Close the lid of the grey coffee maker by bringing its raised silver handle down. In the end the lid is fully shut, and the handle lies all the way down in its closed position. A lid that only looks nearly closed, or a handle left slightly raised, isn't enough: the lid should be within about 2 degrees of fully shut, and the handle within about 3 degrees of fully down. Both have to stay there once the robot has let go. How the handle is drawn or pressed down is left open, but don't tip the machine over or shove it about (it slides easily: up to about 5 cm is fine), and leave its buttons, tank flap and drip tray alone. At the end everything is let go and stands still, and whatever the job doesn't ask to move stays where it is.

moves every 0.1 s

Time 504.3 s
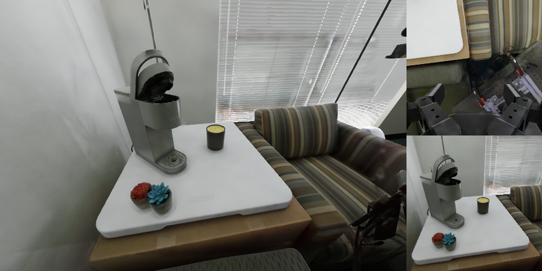C530 R586495304500600500600500502085

R491499502502498501500
R483498504504496502500
R466496507508492504500
R456495509510490505500
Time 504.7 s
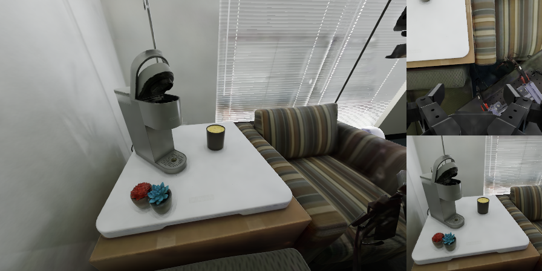C530 R580494306498600505600502506085

R442493512513487507500
R436492514515486508500
R432492515516485509500
R432493515516485508500
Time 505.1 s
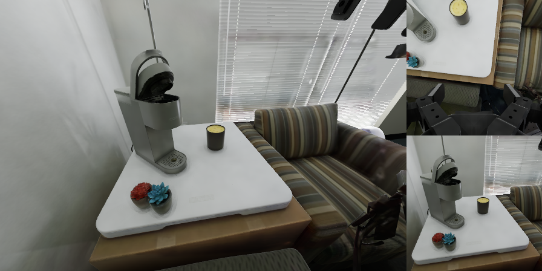C530 R554491312483595525596510527085

R433493516515485508500
R432493517515485508500
R433493519515485508500
R433494519516484508500
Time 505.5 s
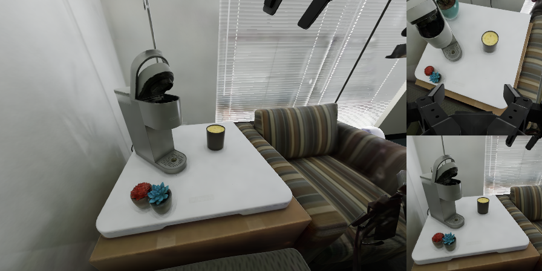C530 R529488319467586538587512547085

R434494520516484507500
R434494521516484508500
R434495523516485508500
R435496524516485508500
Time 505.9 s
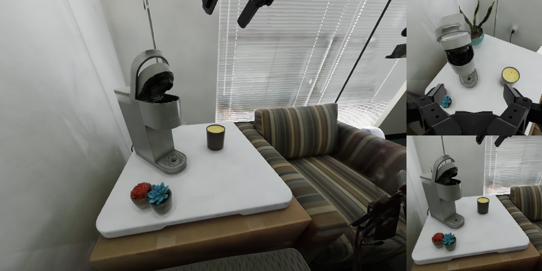C530 R505485327450573547575509566085

R440497524514486507500
R446498524513487506500
R457500521510489505500
R464501518509491504500
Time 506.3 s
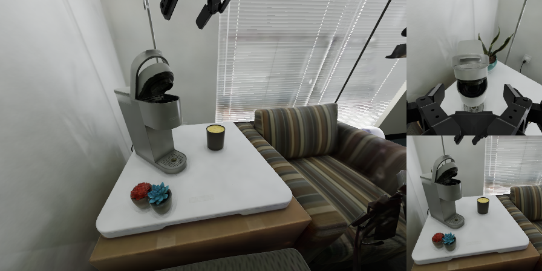C530 R486484336437560549563502577085

R477501513506494503500
R484502510504496502500
R493502505
R496502502
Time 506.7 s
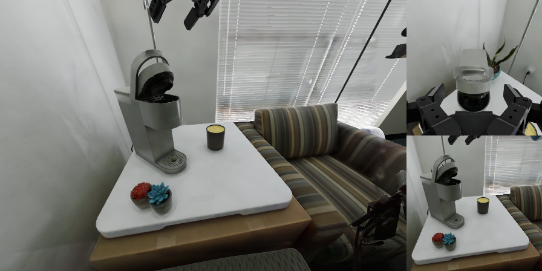C530 R481483339433556549559500580085

R500502501
R500503501
R500503500
R500503500
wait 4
R494502504500500500460
R489503508501500500460
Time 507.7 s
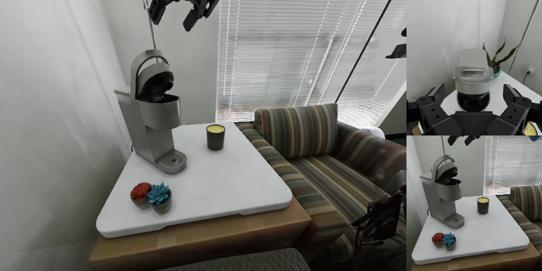C530 R480484340434556549559500580076

R479503514501500501460
R474502518501500502460
R469502521501500502460
R470502520501500502460
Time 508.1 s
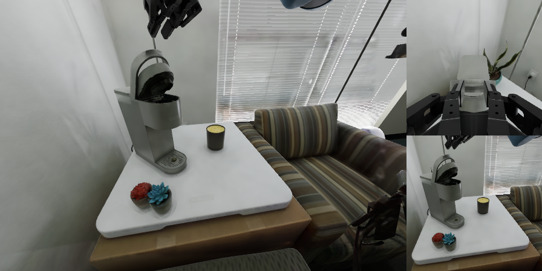C530 R470486347433555550560500580022

R472503518502500501471
R475503517501500501485
R480505513
R484506510501500501500
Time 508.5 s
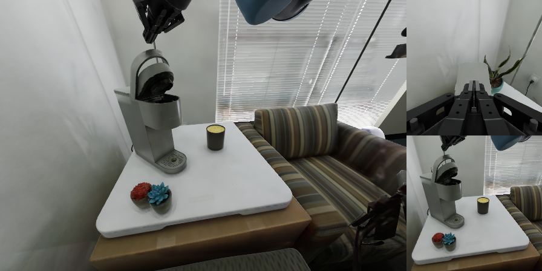C530 R462488353432554550560500580001

R490509505
R494509503
R498510500
R500511498
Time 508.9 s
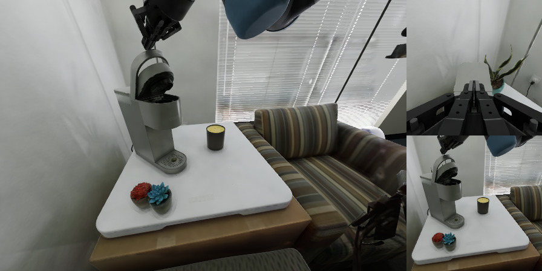C530 R460491354432553551560500580001

R505511494502499503499
R509509492503499505499
R515510489504500507499
R517510487505500507499
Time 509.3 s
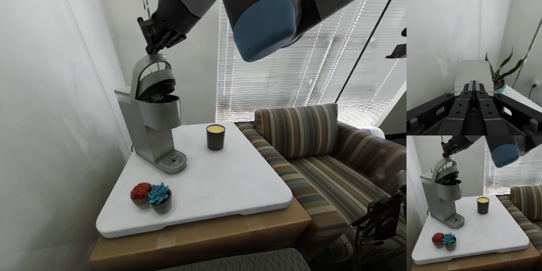C530 R464496351429547552559500581001

R520514485507500509499
R520515486507500509499
R520519487507500510499
R518522488507500510499
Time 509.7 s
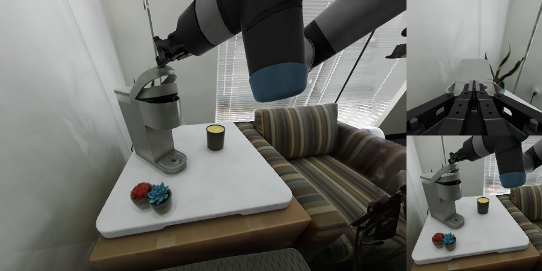C530 R471502346424533556559500581001

R515523490507500509499
R513523492506500508499
R510521494505500507499
R508520496504500506499
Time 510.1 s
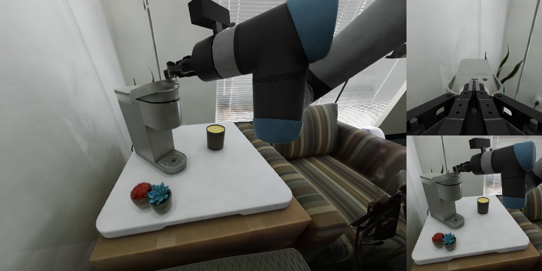C530 R475508343421520558559500581001

R505519498503501504499
R504519498502501504499
R503517499502500503499
R503515499502500503499
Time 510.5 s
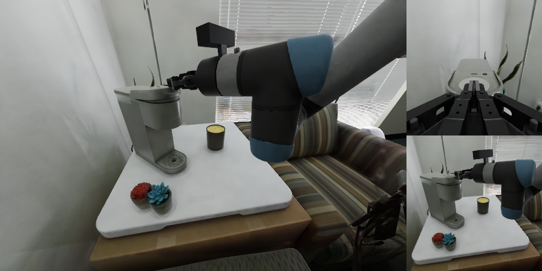C530 R476513342420513559559500581001

R502512499
R501510500
R500507500
R500507500
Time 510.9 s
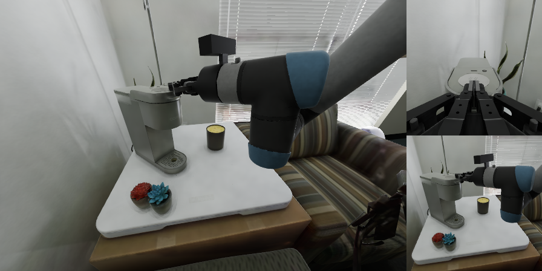C530 R476515342420511559559500580001

R500507499
R500507500
R500507500
R500507500
R500507500
R500507500
R500507500
R500507500
R500501500
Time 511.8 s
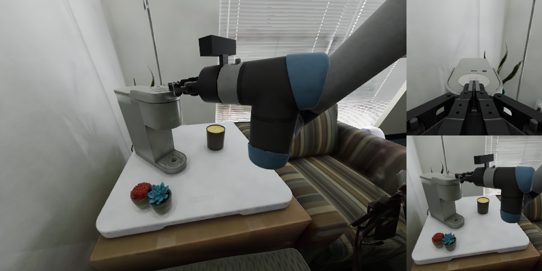C530 R476515342420510559559500580001

R500495500
R504488497498500498540
R507483494498500497540
R517480487498500497540
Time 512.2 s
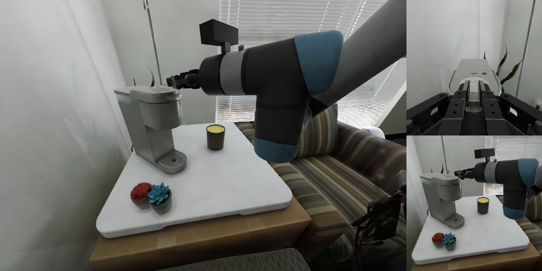C530 R478511341420514559559500580020

R523480483498500497540
R530483479498500498540
R531485478498500498540
R529489480498500498535
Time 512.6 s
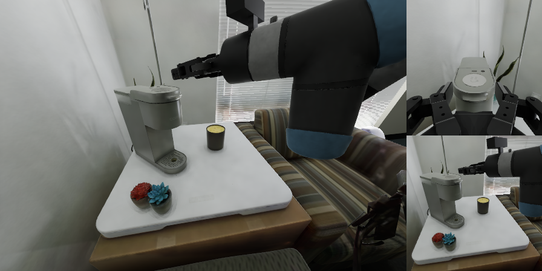C530 R488506333421518558559500580068

R525491482498500498523
R518495488498500497511
R513496492
R506497497
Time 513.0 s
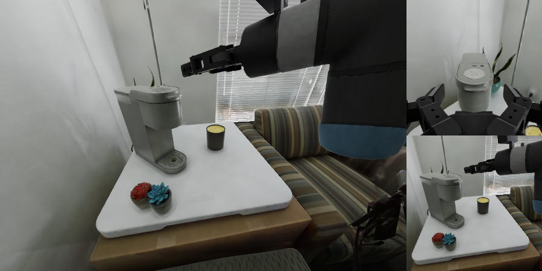C530 R494505329421522558559500581085

R503497498
R501498500
R501498500
R500498500
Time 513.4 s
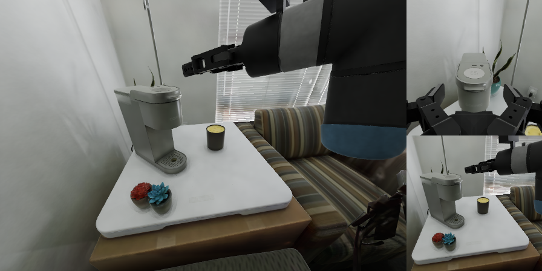C530 R494505329422522558559500580085

R500498500
hold
hold
hold
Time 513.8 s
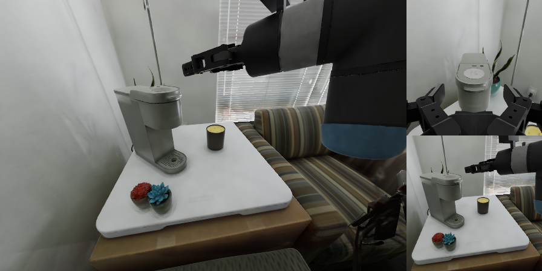C530 R494505329422522558559500580085

hold
hold
hold
hold
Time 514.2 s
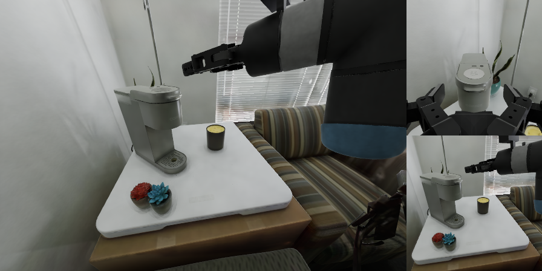C530 R495505329422522558559500580085

done
